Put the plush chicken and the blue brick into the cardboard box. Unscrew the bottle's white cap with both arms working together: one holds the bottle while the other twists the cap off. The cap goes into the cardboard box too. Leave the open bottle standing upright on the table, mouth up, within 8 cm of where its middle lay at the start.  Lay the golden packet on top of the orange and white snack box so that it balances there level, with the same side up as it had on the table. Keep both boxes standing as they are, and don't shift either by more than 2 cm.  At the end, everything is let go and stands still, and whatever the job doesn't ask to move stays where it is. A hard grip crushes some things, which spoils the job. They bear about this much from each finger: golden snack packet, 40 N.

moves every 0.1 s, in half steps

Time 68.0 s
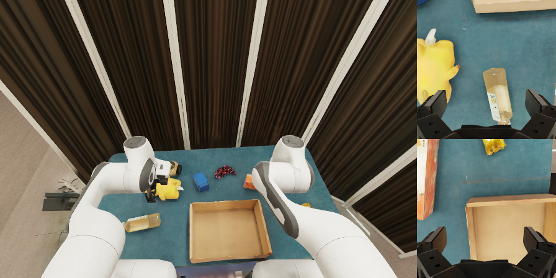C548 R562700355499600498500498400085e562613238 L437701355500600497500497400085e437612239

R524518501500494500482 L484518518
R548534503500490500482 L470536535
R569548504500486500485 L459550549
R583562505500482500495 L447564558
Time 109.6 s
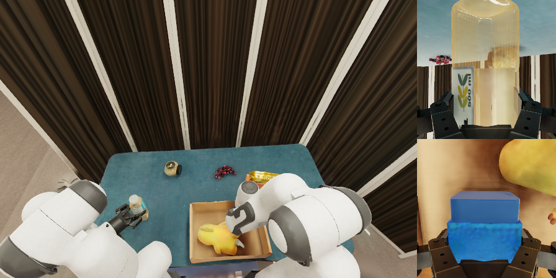C548 R536764350500600500400500494061e555607293 L407744357556530578419501558057e409612293

L491522506510496496490
L494516506508496497490
L496512504507496499490
L499512504507496499490
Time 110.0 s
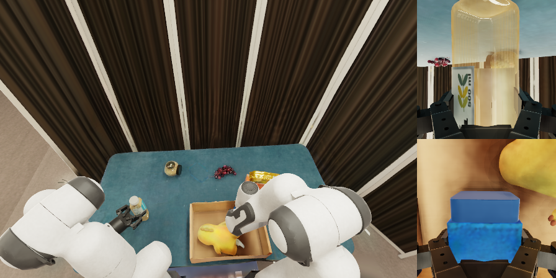C548 R536764349500600500400500494061e555607293 L406748357556529578419501558057e405615297

L501508501506496497490
L501502501506496497490
L504498501506496497490
L504496501506496497490
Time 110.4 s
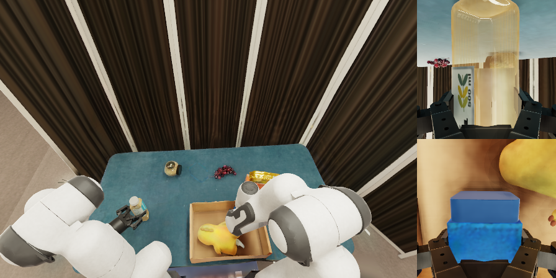C548 R536764349500600500400500494061e555607293 L406749358556528578418501558057e404616298

L503496500506496497490
L503496500507496499490
L503498500
hold
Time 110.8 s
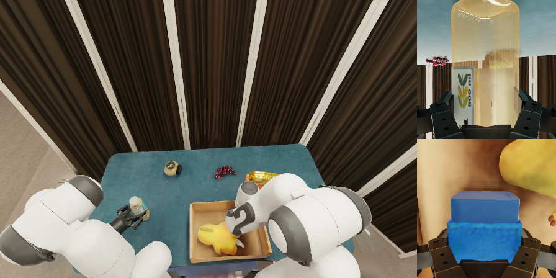C548 R536764349500600500400500494061e555607293 L406749358555526579418500557057e403617299

L500498497
L500496497
L500496497
hold
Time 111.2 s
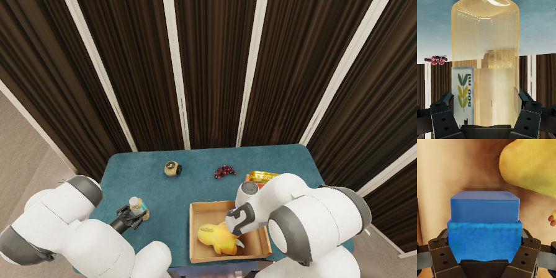C548 R536764349500600500400500494061e555607293 L406749358555525580417500556057e402617299

L501498499
L501498499
R500498500500500500514
R500498500500500500514
R500498500500500500514
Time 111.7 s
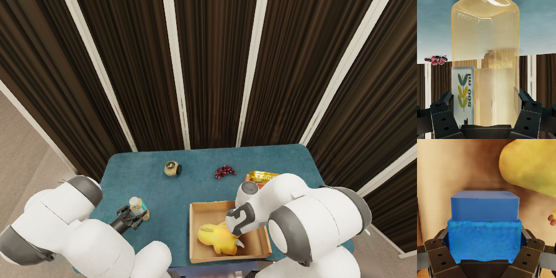C548 R536764350500600500400500494070e555607292 L406749358555525580417500556057e402617299

R500498500500500500509
hold
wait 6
R501454499
R500406500
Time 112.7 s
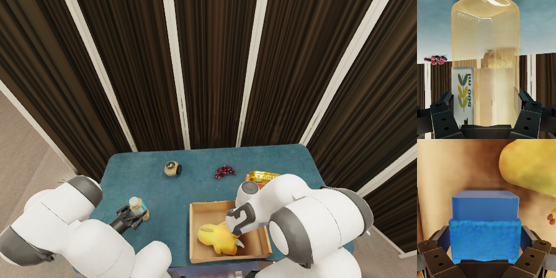C548 R536763349500600499400500495075e556607289 L406748358554525580417500556057e402617299

R500360500
R499330501
R484322501504488501493
R470330498504476501493e547524315
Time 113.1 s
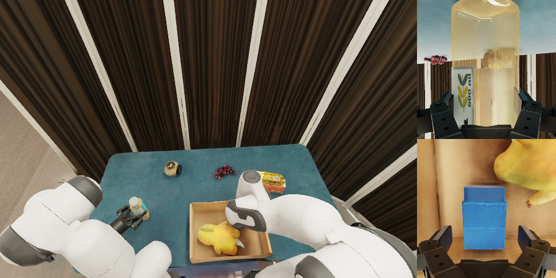C548 R535742350500600499400500492070e563605266 L406748358554525580417500556057e403617299

R445376496504472501495e524520386
R425422498503472500500
R411462498500474497500
R428486501496482496500
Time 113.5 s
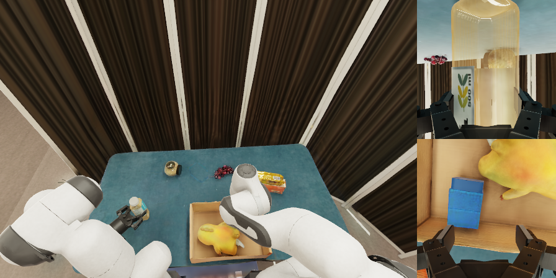C548 R526729349498600502402499481068e567608252 L406748358554525580417500556057e403617299

R425494504496482496500
R419496510494484497500
R405494512494482497500
R421498511494484497500
